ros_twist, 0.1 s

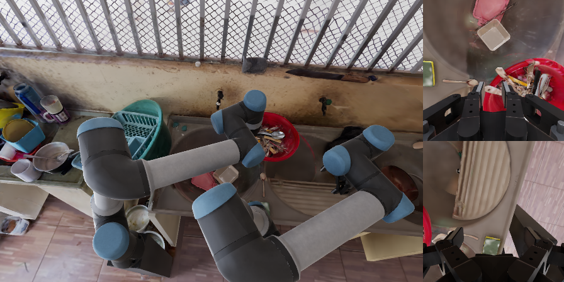R 267 -494 294, -2 3 -100, -97 -23 2, 85. L 445 -192 269, 12 -9 -99, 99 11 11, 26. Camera -118 -49 1072, 56 2 -83, 8 -100 2

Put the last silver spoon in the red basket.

finished: true
